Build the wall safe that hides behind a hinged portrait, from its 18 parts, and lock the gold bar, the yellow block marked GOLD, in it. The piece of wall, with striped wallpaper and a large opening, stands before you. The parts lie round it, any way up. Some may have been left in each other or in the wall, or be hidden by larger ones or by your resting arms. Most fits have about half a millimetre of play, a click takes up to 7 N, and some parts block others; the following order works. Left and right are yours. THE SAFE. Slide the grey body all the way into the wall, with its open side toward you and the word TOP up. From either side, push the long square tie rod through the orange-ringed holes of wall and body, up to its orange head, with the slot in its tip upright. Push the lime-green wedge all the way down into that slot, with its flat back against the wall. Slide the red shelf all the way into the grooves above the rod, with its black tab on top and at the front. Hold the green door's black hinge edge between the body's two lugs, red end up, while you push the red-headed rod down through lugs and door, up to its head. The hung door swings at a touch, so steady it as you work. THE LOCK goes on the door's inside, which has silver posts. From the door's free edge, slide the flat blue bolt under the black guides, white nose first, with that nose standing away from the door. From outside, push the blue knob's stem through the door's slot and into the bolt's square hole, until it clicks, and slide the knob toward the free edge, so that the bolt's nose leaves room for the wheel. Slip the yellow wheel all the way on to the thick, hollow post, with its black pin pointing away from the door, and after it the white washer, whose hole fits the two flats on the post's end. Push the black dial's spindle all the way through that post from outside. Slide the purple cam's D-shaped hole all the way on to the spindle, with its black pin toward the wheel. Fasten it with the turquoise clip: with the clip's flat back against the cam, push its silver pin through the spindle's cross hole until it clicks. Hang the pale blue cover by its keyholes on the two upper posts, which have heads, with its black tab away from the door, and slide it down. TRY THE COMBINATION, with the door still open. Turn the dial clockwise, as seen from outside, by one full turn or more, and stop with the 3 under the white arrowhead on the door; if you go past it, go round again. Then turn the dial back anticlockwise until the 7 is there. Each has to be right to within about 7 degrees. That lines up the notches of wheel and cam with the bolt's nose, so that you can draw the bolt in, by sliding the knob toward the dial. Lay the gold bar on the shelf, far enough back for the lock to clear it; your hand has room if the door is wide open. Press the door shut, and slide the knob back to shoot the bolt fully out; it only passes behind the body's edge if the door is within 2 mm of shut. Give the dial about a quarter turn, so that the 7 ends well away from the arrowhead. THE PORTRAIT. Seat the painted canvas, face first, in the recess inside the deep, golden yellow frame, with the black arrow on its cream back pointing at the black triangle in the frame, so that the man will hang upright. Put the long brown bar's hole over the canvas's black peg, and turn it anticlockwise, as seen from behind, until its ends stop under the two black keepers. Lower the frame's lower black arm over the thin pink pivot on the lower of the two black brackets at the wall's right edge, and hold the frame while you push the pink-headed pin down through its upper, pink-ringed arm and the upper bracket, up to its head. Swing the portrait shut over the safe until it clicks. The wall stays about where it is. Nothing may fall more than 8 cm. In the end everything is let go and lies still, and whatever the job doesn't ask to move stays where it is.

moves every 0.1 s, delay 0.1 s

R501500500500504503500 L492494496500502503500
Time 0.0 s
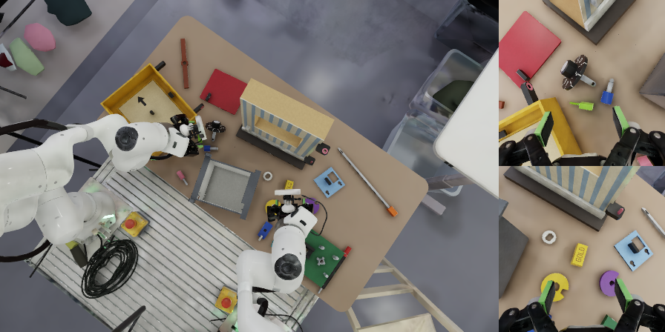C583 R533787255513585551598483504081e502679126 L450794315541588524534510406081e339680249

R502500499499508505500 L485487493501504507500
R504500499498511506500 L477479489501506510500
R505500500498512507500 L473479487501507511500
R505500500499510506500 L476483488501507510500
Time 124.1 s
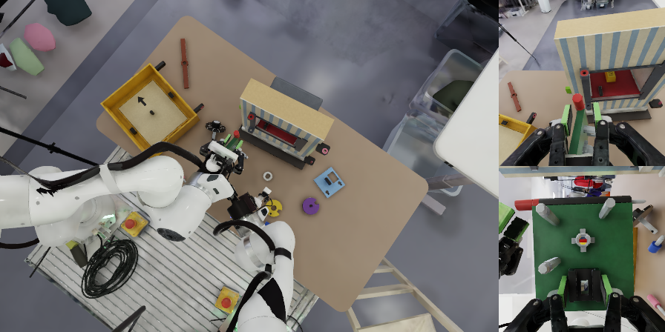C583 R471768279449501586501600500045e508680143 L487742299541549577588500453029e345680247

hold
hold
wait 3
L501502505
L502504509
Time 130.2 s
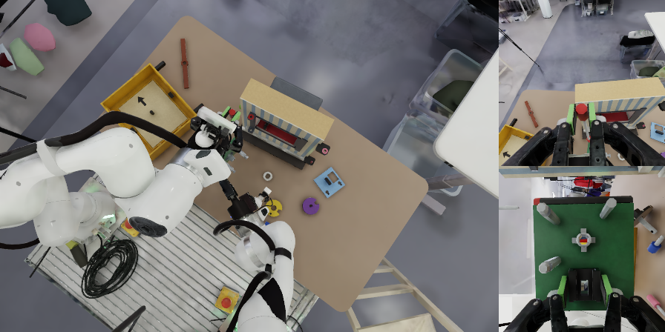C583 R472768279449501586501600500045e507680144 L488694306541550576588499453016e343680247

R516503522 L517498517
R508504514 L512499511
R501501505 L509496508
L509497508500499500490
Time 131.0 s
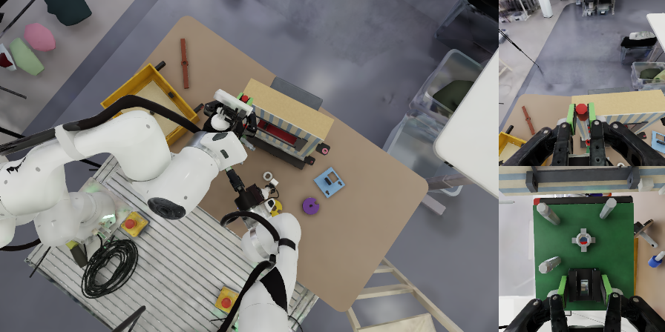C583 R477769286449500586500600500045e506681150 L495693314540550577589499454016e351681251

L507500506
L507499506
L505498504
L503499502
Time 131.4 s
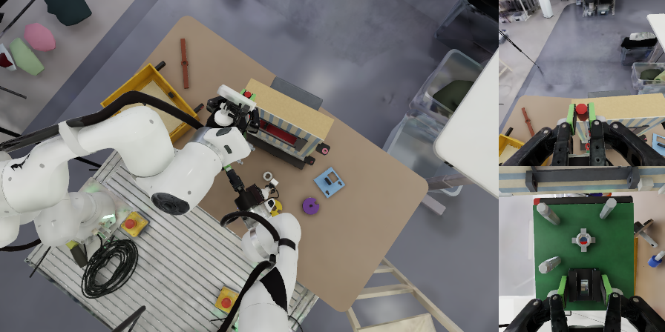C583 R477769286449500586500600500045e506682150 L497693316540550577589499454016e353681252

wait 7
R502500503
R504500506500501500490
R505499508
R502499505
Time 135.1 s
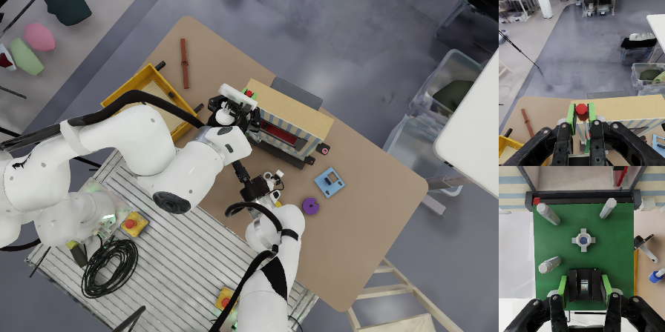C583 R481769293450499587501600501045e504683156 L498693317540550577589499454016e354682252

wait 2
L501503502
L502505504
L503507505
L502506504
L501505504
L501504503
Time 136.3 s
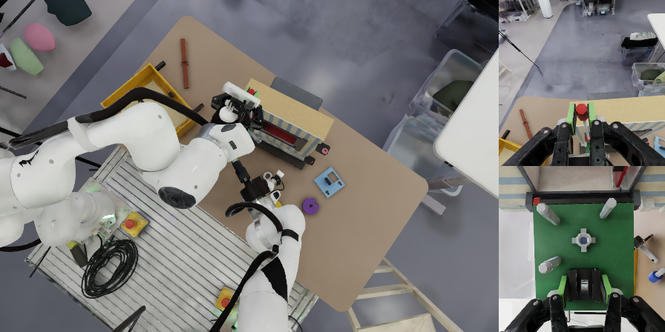C583 R482769293450500587501600501045e504683156 L499696319540550577589499454016e355682253

hold
L499502500501500500490
L499505500502499499490
L499507500
L500504500
hold
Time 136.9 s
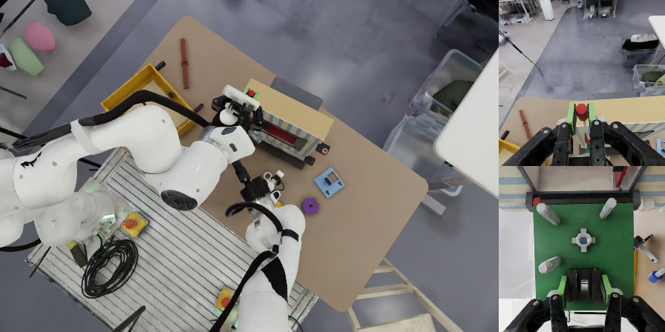C583 R482769293450500587501600501045e504683156 L499698319540548578589499455016e355682253

hold
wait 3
L499500500
L499503500
L499506500
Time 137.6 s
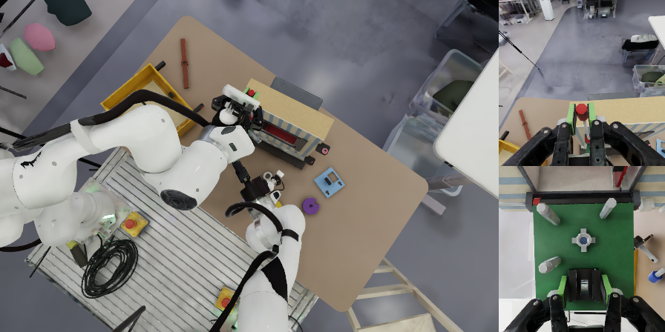C583 R482769293450500587501600501045e504683155 L499698319540548578589499455016e355682253

L500507499
L500505500
L500505500
L500506500
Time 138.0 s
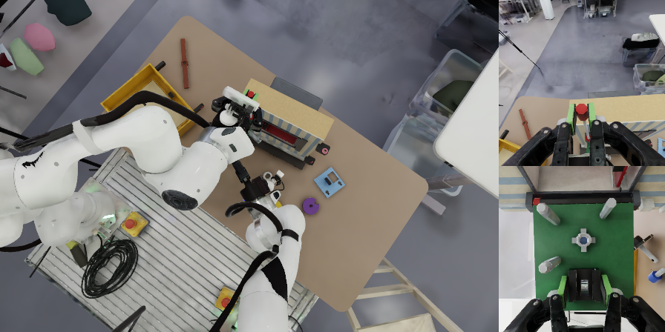C583 R482769293450500587501600501045e504683155 L499701319540548578589499455016e355682253

L501506500
L500506500
L500505500
L500506500
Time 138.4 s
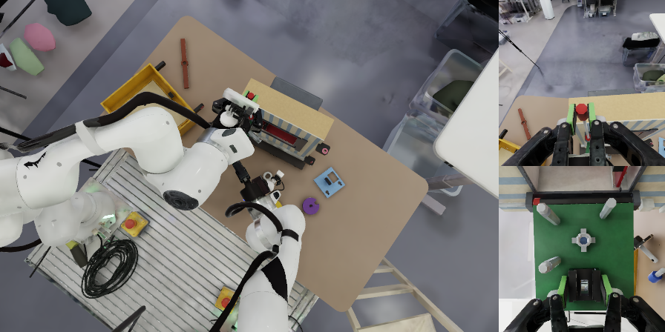C583 R482769293450500587501600501045e504683155 L499703319540548578589499455016e355682253

L500503500
hold
hold
hold
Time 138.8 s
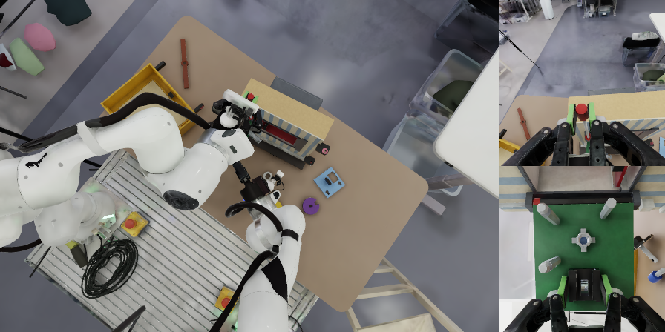C583 R482769293450500587501600501045e504683155 L499704319540548578589499455016e354682252

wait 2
L501513500
L501526500
L501534500501499500490
L501531501
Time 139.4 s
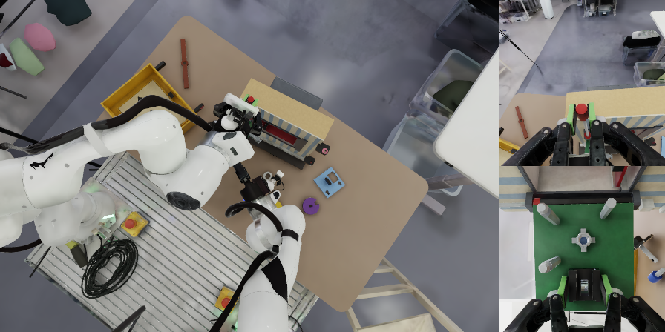C583 R482769293450500587501600501045e504683155 L499711319540548578589499455016e355682253

L501529500
L500531500
L500531501
L501530501
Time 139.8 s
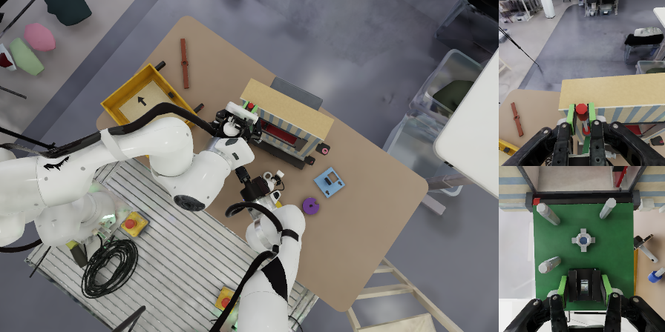C583 R482769293450500587501600501045e504683155 L499724319539548579590499456016e356682253

L501517501
L500515501
L500515501
L501518501
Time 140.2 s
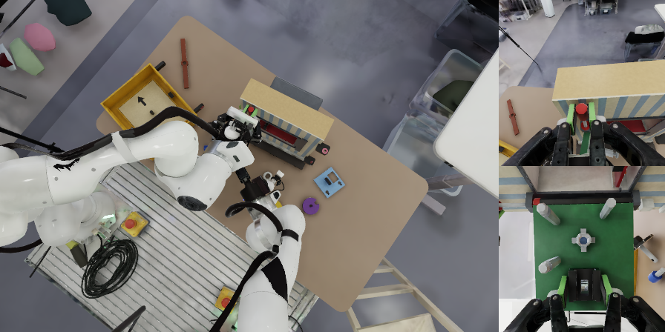C583 R482769293450500587501600501045e504683155 L499732319539547579590499456016e357682254

L501514501
L500505501
L500504501
L501504501
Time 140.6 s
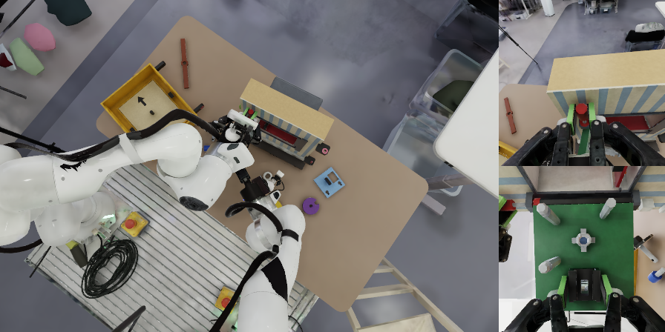C583 R482769293450500587501600501045e504683155 L499737319539548579590499456016e358682254

L501506501
L501507501
L501507501
L501507501
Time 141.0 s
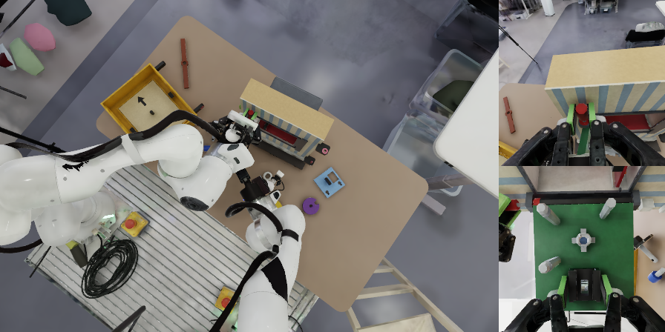C583 R482769293450500587501600501045e504683155 L499739319539547579590499456016e358683254

L501506501
L501506501
L501503501
L501503501
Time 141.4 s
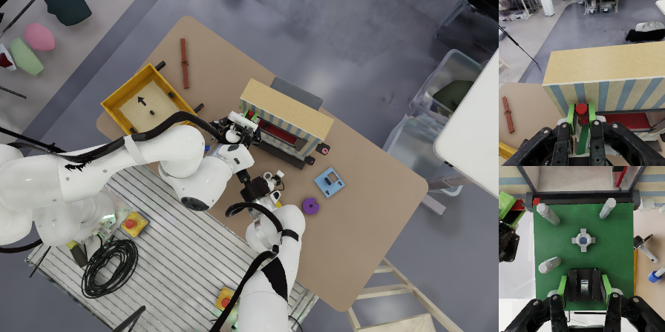C583 R482769293450500587501600501045e504683155 L499741319539547579590499456016e359683254

L501503501
L501503501
L501503501
L501503501
L500503501
L500503501
L500503501
L500503501
L500503501
L500503501
L500503501
L500505501
L500507500
L500509500
L500511500
L500511500
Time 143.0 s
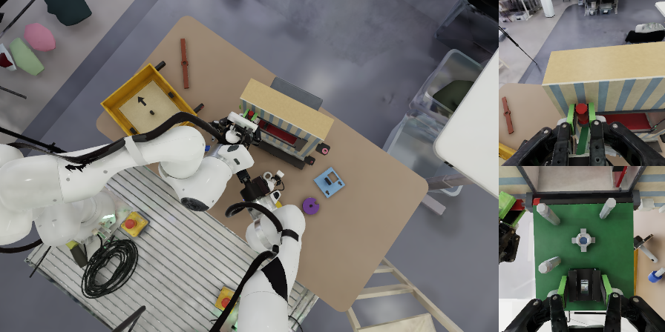C583 R482769293450500587501600501045e504683155 L499741319540546579590499456016e359683254

L500511500
L500511500
L500511500
L500511500
L500511500
L500511500
L500511500
L500511500
L500511500
L500511500
L500511500
L500511500
L500509500
L500506500
L500504501
L500502501
L500500501
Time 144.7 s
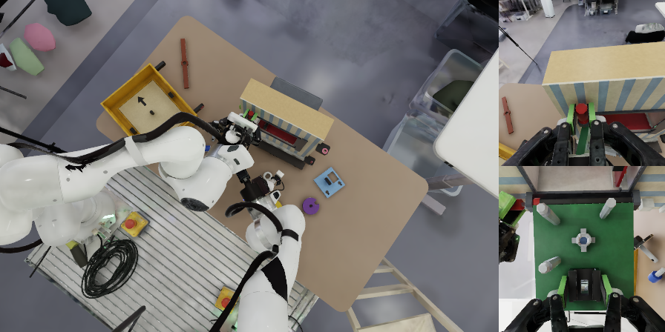C583 R481769293450500587501600501045e504683156 L499741319540547579590499456016e359683254

L500497501
L500497501
L500497501
L500497501
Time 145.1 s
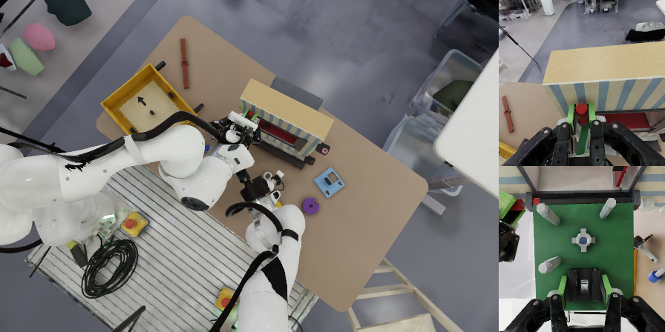C583 R481769293450500587501600501045e504683156 L499741319539548579590499456016e359683254

L500497501
L500497501
L500497501
L500497501
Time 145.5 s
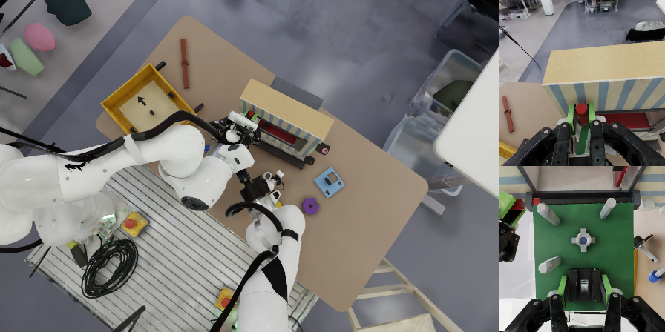C583 R481769293450500587501600501045e504683156 L499741319539548579590499456016e359683254

L500498501
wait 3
L500499501
L500498501
L500501501
L500503501
L500505501
L500507501
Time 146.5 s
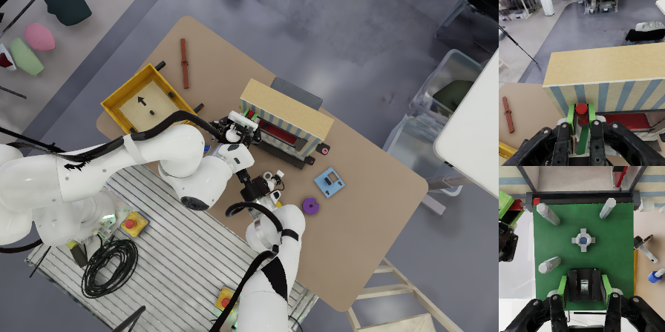C583 R482769293450500587502600501045e504683156 L499740319539547579590499456016e359683254

L500507501
L500507501
L500507500
L500507500
L500507501
L500507501
L500507500
L500507500
L500507500
L500507501
L500507500
L500507500
L500507500
L500505500
L500503500
L500501500
L500498500
hold
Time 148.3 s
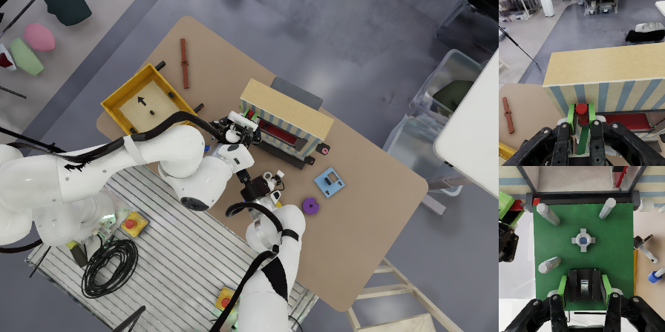C583 R482769293450500587501600501045e504683156 L499740319540547579590499456016e359683254

hold
hold
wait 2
R499500501499501500490
hold
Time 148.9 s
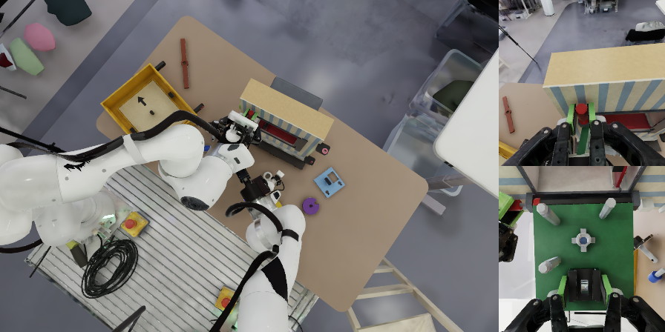C583 R482769293450500587501600501045e504683155 L499740319539548579590499456016e359683254

hold
hold
hold
L500501500499499500490
hold
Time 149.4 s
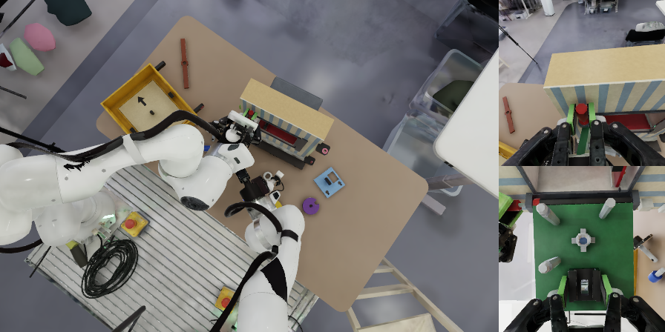C583 R481769293451500587501600500045e504683155 L499740319539548579590499456016e359683254

L500504500
L500506500
L500508500
L500510500
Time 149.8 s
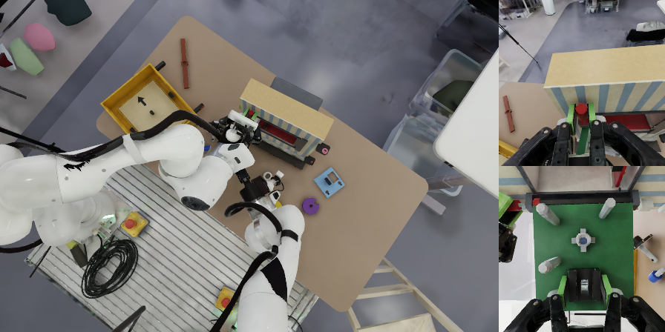C583 R481769293451500587501600500045e504683155 L499740319539548579590499456016e359683254

L500510500
L500508500
L500506500
L500506500
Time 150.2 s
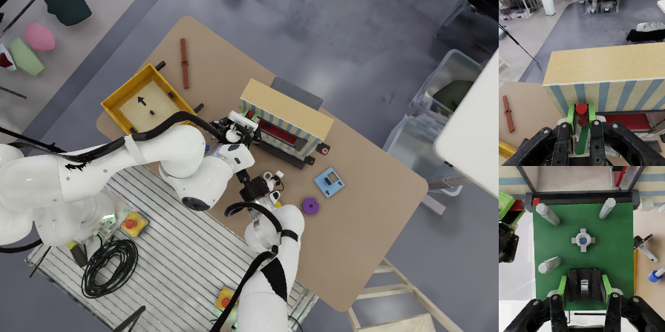C583 R481769293451500587501600500045e504683155 L499741319539548579590499456016e359683255

L500506500
L500506500
L500506500
L500506500
L500506500
L500506500
L500506500
L500506500
L500506500
L500504500
L500502500
L500499500
L500497500
L500497500
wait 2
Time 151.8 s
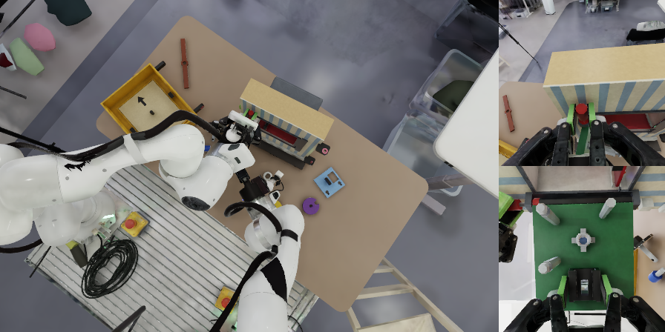C583 R481769293451500587501600500045e504683155 L499740319539548579590499456016e359683255

hold
hold
R501500499
R500500498
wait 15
L500503500
L500505500
L500507500
L500509500
L500509500
L500508500
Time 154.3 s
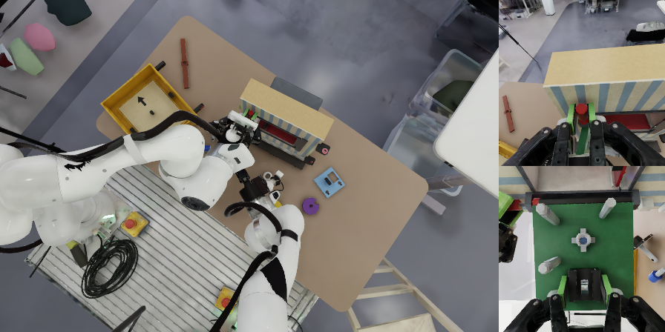C583 R481769293451500587501600500045e504683155 L499740319539548579590499456016e359683254

L500507500
L500507500
L500507500
L500507500
L500507500
L500507500
L500507500
L500507500
L500507500
L500507500
L500507500
L500505500
L500502500
L500500500
L500498500
hold
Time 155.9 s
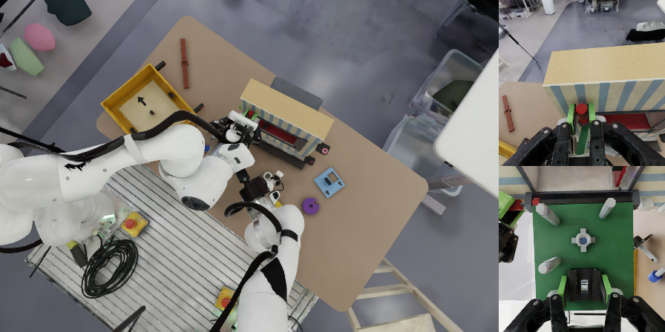C583 R481769293451500587501600500045e504683155 L499740319539548579590499456016e359683255

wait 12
R500500499
R500499500
hold
hold
hold
hold
hold
hold
L500503500
L500505500
L500507500
L500509500
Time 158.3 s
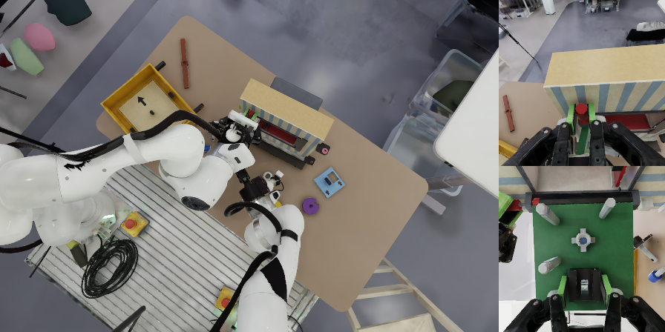C583 R481769293451501587501600500045e504683155 L499740319539548579590499457016e359683255

L500509500
L500508500
L500506500
L500506500
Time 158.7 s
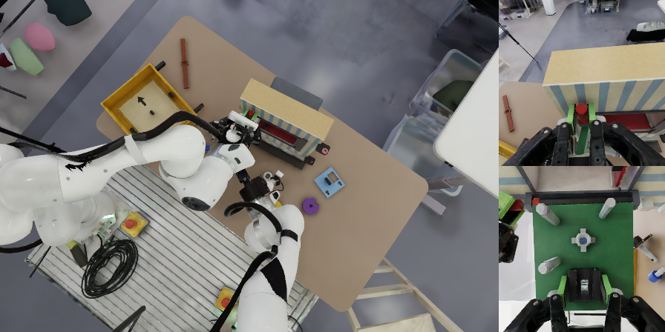C583 R481769293451501587501600500045e504683155 L499741319539548579590499457016e359683255

L500506500
L500506500
L500506500
L500506500
L500506500
L500506500
L500506500
L500506500
L500506500
L500504500
L500502500
L500500500
L500497500
L500497500
L500498500
hold
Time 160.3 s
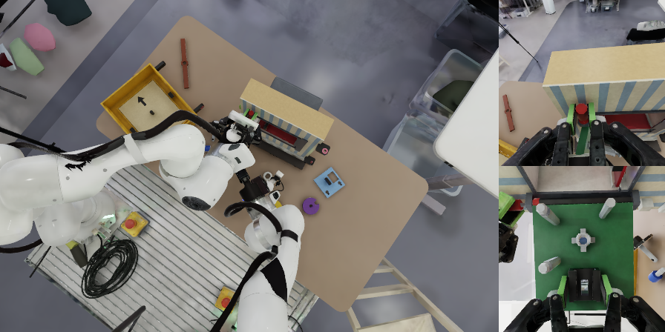C583 R481769293451500587501600500045e504683155 L499740319538548579590499457016e359683255

hold
R500500500
R501500499
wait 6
L500501500
L500503500
L500505500
L500507500
L500507500
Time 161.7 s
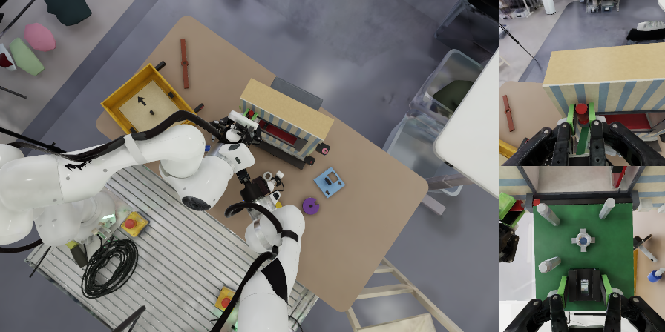C583 R482769293451500587501600500045e504683155 L499741319538548579590499457016e359683255

L500507500
L500507500
L500507500
L500507500
L500507500
L500507500
L500507500
L500507500
L500507500
L500507500
L500507500
L500507500
L500504500
L500502500
L500500500
L500498500
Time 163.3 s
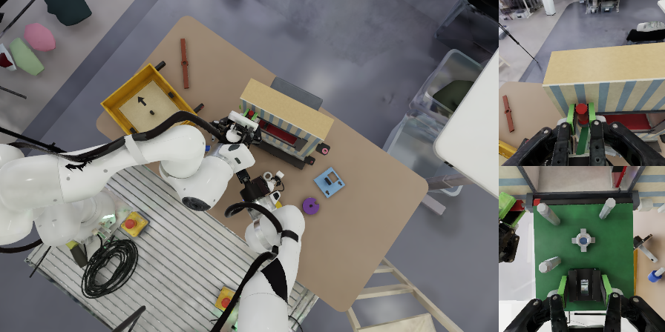C583 R482769293451500587501600500045e504683155 L499741319539548579590499457016e359683255

L500498500
hold
hold
hold
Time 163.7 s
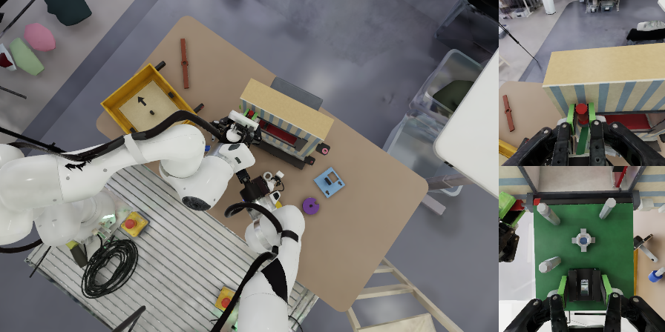C583 R482769293451500587501600500045e504683155 L499740319538548579590499457016e359683255

R499501501
R499501502
R499501502
R499501502
R499501502
R500501502
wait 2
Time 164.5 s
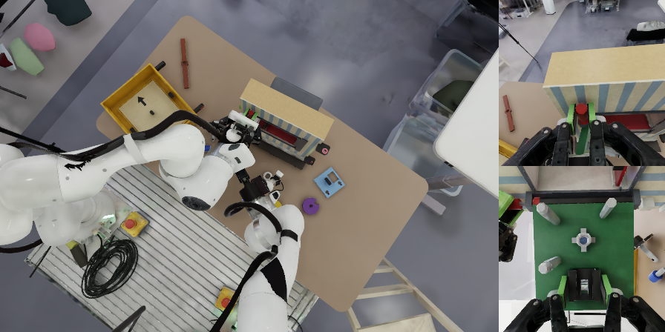C583 R481769293451500587501600500045e504683155 L499740319538548579590499457016e359683255

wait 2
L500502500
L500505500
L500507500
L500509500
L500509500
L500508500
L500507500
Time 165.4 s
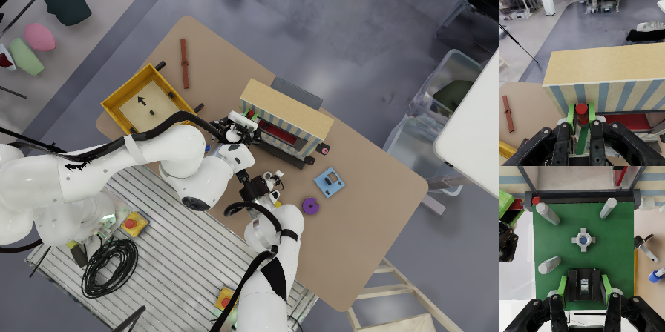C583 R481769293451500587501600500045e504683155 L499741319539548579590499456016e359683255

L500507500
L500507500
L500507500
L500507500
L500507500
L500507500
L500507500
L500507500
L500507500
L500507500
R501500500500501500514 L500507500
R501500500500501500512 L500507500
R501500500500501500512 L500507500
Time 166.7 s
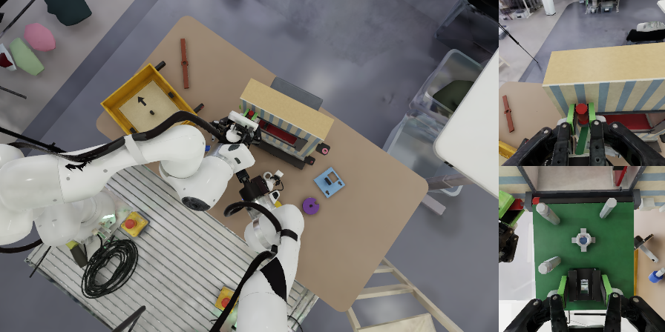C583 R481769294451500587501600500048e504683155 L499741319539548579590499457016e359683255

R497499499501499500506 L500507500
R496499498 L500507500
R498500499 L500507500
L500507500
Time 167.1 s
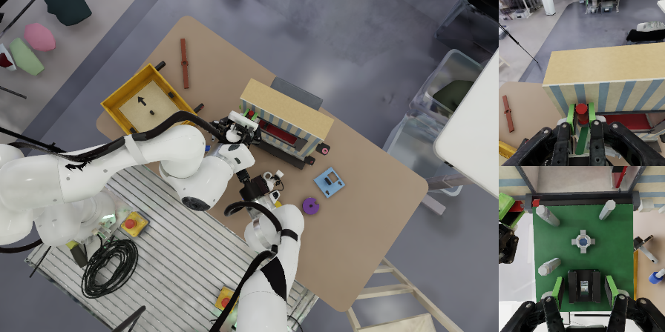C583 R481769294451500587501600501057e504683155 L499741319539548579590499457016e359683255

L500507500
L500507500
L500507500
L500507500
L500507500
L500507500
L500507500
L500507500
L500507500
L500507500
L500507500
L500507500
L500507500
L500507500
L500507500
L500507500
L500507500
L500507500
L500507500498500501490
L500507500
L500507500
L500507500
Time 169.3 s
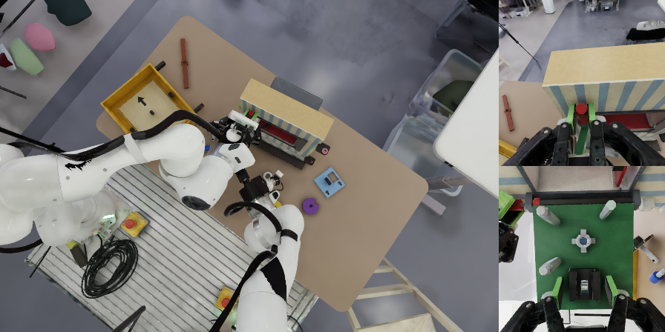C583 R481769294451500587501600501057e504683155 L499741319539549578590499456016e359683255

L500507500498500501490
L500507500
L500507500
L500507501
